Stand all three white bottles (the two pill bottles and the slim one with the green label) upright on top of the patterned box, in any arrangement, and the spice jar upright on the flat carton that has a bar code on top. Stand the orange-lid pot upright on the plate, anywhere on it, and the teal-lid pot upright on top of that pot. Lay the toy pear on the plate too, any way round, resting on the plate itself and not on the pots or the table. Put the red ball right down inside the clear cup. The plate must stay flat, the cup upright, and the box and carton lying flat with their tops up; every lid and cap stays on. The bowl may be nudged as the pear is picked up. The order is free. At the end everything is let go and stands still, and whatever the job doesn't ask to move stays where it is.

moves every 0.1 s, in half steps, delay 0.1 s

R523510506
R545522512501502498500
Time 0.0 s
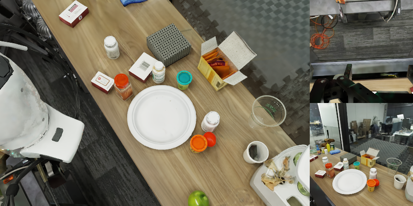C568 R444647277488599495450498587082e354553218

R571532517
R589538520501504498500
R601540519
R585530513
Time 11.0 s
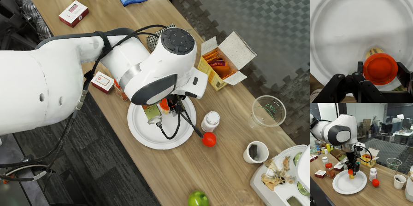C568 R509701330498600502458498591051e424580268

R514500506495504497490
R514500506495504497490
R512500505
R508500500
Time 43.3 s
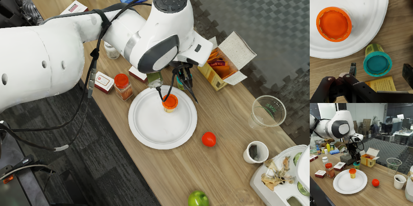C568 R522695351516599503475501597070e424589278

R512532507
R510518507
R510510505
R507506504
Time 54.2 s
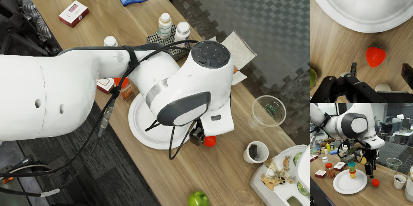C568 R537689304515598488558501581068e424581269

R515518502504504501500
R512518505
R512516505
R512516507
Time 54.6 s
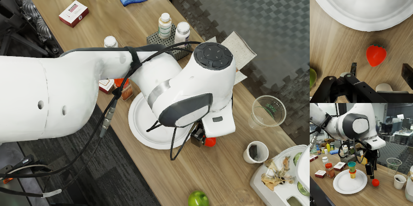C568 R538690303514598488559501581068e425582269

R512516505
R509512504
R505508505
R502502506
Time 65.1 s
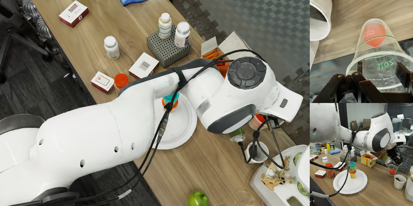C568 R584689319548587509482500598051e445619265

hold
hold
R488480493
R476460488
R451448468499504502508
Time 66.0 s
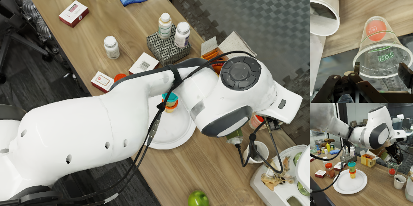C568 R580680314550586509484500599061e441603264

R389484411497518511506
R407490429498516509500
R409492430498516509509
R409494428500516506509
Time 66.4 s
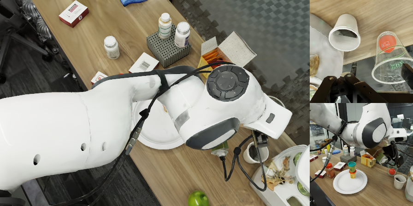C568 R570679304547588505490500599069e434589261

R405494423500518506507
R420492438499516504500
R417490436500516506506
R415490435500516506506
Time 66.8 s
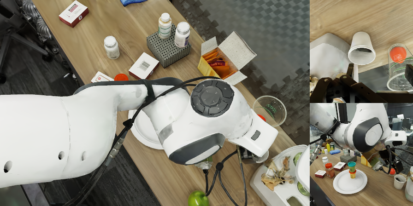C568 R562680295546589503496499600077e430581259

R411492428497516505506
R425490442497514505500
R421490442499514504500
R418490440499514504500
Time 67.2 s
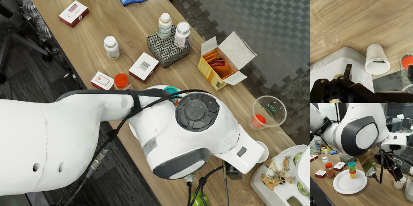C568 R554681286544590500502500600082e424575257

R414492431499516504500
R426490444499514504500
R424490445501512504500
R421490442501512502500
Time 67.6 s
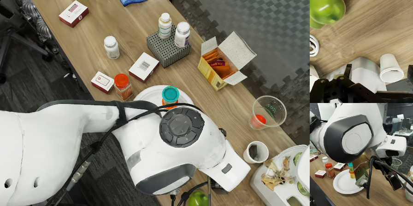C568 R545681277542591497508500600082e419569254

R415492435501514502500
R427492448501512502500
R429496454501512504500
R434498459501512504500
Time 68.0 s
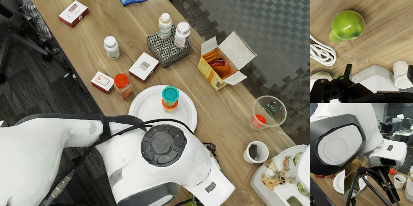C568 R537682268540591494513500599082e415565251

R438500459501512502500
R444500464501510502500
R450498471501510502500
R461494480502508501500
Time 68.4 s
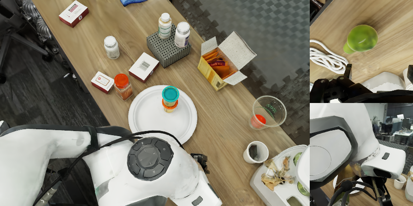C568 R530684262538592492518501598082e412562249

R469498488502508499500
R474500491500508500500
R475504493501508502500
R477506494501508502500
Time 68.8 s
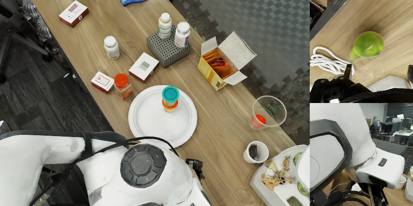C568 R527685259537592492521500598082e410561248

R482502495500506500500
R484502496500506500500
R486502496500508500500
R487502498500506500500
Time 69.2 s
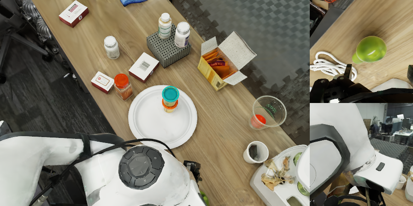C568 R526687258536593491523500597082e410561248

R489500497
R491498498
R493496498
R494496500
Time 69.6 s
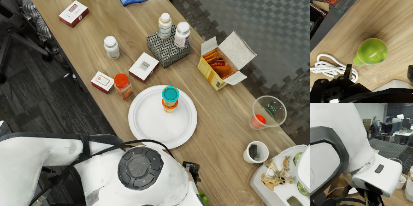C568 R525687258536593491524500597082e410561248

R494496500
R494496500
R494496502
R496494501
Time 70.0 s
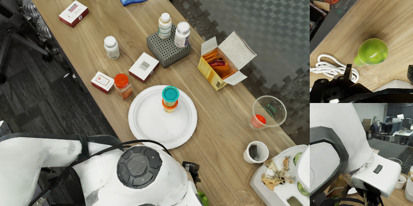C568 R525688258536593490525501597082e410561248

R496494501
R498496499
R498498499
hold
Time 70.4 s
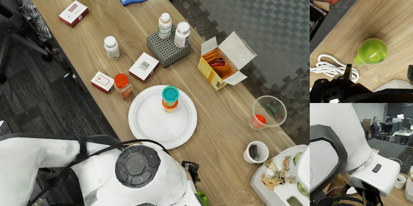C568 R524687258536593490525500597082e410561248

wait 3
R510524497
R517546495
R527570492
R537588491
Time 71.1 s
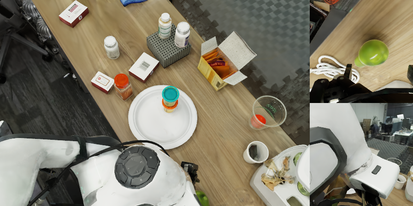C568 R524689258536593490525500597082e412562249

R540586493
R544574494
R541556499
R537542500
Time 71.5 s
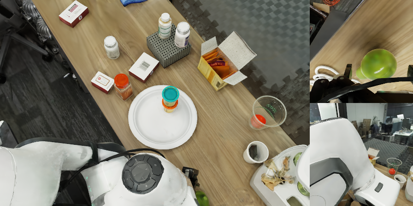C568 R526699256536593490526501596082e417566251

R534530501
R530524502
R525520501
R523520502
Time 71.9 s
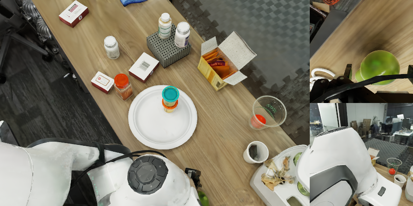C568 R528702256536593490526501596082e420569252

R523518502
R521518500
R521516500
R521516500
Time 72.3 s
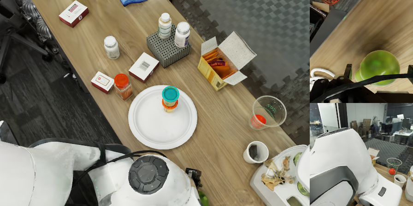C568 R528702256536593490526501597082e420569252

R519514501500498500460
R513510501500500500460
R507506502500500500460
R502502501500500500460
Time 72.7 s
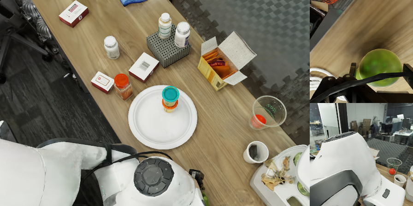C568 R530704256536593490526500597067e422571253

R498500501500500500460
R496500499500500500460
R496500499500500500460
R496500499500500500460
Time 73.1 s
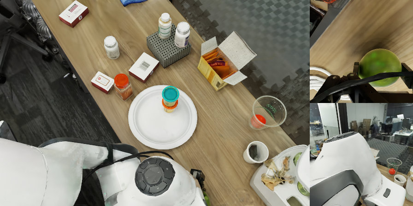C568 R531704256536593490525500597062e423571253

R496500499
R496500499
R496500499
R496500499
R490482509
R485462519500496500490
R471452546501490502490
R459446566499486502490
R447448576499482502490
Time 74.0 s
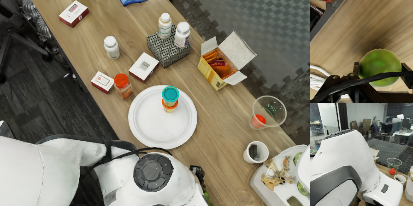C568 R530701262538592492522499598061e420570254

R440456580497482503490
R437466576497484503490
R435472573497486503490
R449478548497492503490
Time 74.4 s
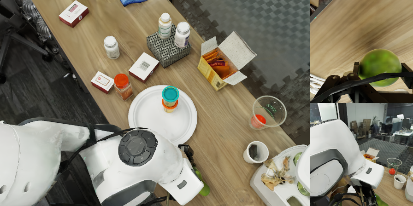C568 R523698276538592496510500599061e415567256

R450478550499492502490
R451478554499492502490
R446476565499490502490
R457476552499494502490
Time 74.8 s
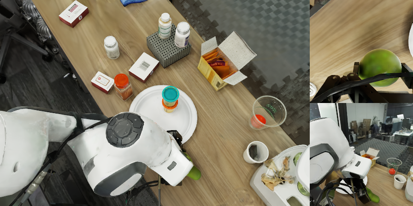C568 R518697285538592499503500600061e412565258

R453478555499492502490
R452478557499492502490
R446478567499490502490
R455478552499494502490
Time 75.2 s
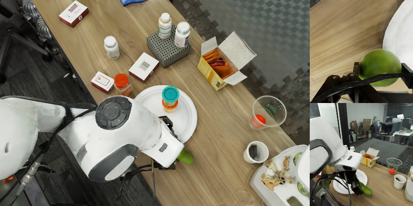C568 R513696294538592501496500600061e410565260

R451480556499494502490
R451480560499494502490
R447482569499492502490
R455482552
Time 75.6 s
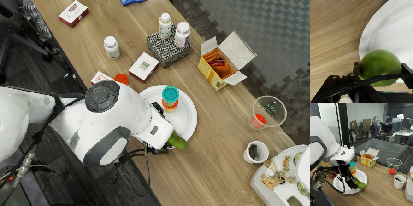C568 R508696304538592504490500599061e407564262

R457490548499494502490
R464498542499492502490
R465502539498492501490
R471504535498492501490
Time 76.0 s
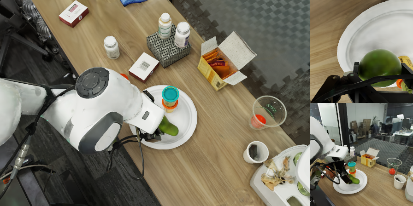C568 R502696313537593507484499599061e406564264

R478512525
R488518516
R494520508
R500518506
